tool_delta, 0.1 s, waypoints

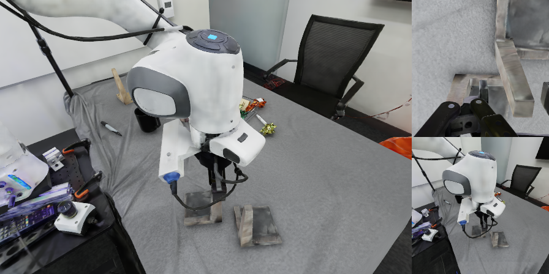R -1 434 292, -2 100 2, -6 -2 100, 56. Camera 611, -4 68 74, 100 6 0

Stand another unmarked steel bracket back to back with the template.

R503504502499499499500
